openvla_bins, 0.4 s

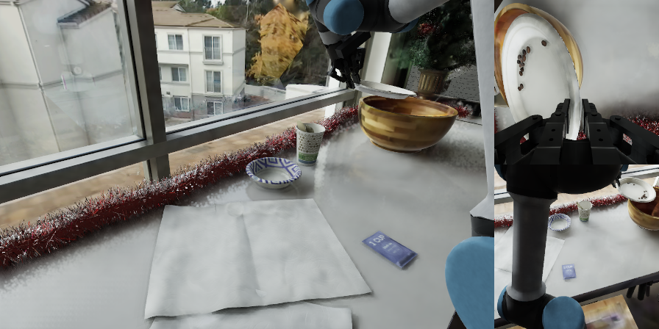R 330 -259 872, 52 63 58, -78 62 2, 13. Camera 390, 3 -89 -45

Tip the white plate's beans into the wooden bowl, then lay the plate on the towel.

130 131 137 128 128 128 1
